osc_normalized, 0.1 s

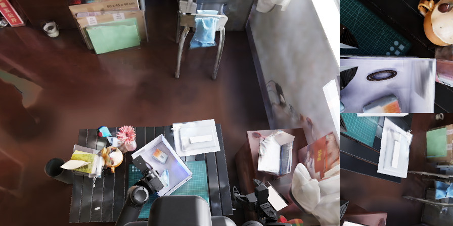R 259 -335 224, 77 22 -60, 27 -96 -1, 94. L 338 128 107, 28 19 -94, 56 -83 0, 28. Camera 52 18 1485, 43 -2 -90, -6 -100 0

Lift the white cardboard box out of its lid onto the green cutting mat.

[0.000, 0.000, 0.000, 0.000, 0.000, 0.000, -1.00, 0.001, 0.000, -0.003, 0.000, 0.000, 0.000, 0.40]
